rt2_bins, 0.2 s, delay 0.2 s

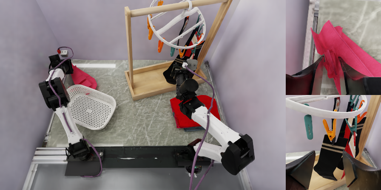R 369 -209 368, 98 -11 19, -12 -99 2, 52. L 586 515 61, 79 8 -61, 11 -99 0, 29. Camera -176 5 957, 52 -2 -85, 0 -100 2

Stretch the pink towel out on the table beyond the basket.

0 128 128 128 128 128 128 99 129 116 146 129 129 125 255
